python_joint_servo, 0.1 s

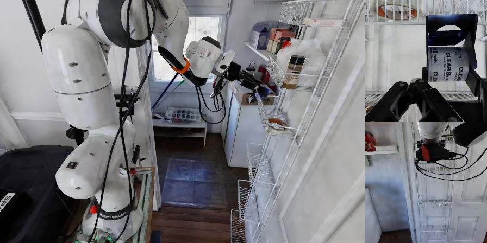R joints -16 1 61 -121 -82 124 114, 571 326 379, 87 -28 -41, 31 95 0, 55. Camera 185 -378 661, 6 84 -53, 100 -7 1
arm.servo_j([-0.285, 0.015, 1.071, -2.112, -1.436, 2.160, 1.995])
arm.gripper.move(0.055)

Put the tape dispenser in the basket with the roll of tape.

arm.servo_j([-0.275, 0.137, 1.050, -2.051, -1.652, 2.089, 2.050])
arm.gripper.move(0.014)
